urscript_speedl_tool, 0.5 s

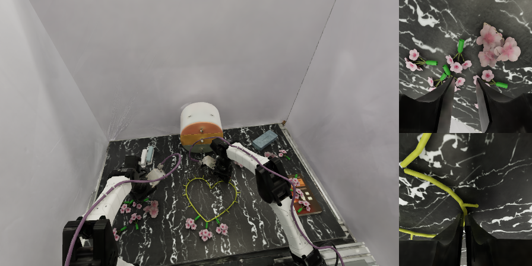R 110 876 507, -16 99 -6, 27 10 96, 5. L -277 793 387, 12 95 29, 59 17 -79, 28. Camera 892, -2 72 70, 100 3 0

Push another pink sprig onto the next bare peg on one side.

speedl(in_tool([0.000, 0.000, 0.000, 0.00, 0.00, 0.00]), a=5) # right
rq_move(255) # right
speedl(in_tool([-0.030, -0.016, 0.077, -0.15, 0.14, 0.08]), a=5) # left
rq_move(173) # left
